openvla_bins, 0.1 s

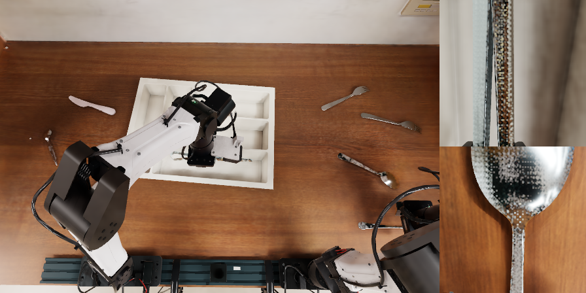R 476 209 735, 6 37 93, -2 93 -37, 58. L -41 29 768, 2 36 93, -6 93 -36, 15. Camera 801, 0 -39 -92

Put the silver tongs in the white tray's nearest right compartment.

128 129 131 129 128 128 158 127 131 133 126 128 128 0
